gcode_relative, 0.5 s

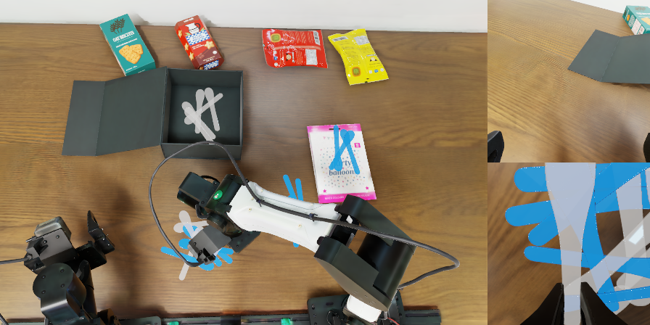R 188 -14 30, -4 -8 -100, 82 57 -7, 11. L 211 304 135, 89 25 -39, 30 -95 8, 90. Camera 31 45 924, 33 -10 -94, -11 -99 7

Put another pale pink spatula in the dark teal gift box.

T1 G91 G1 X2.1 Y3.0 Z64.8 A0.5 B-0.3 C0.0 S0.0
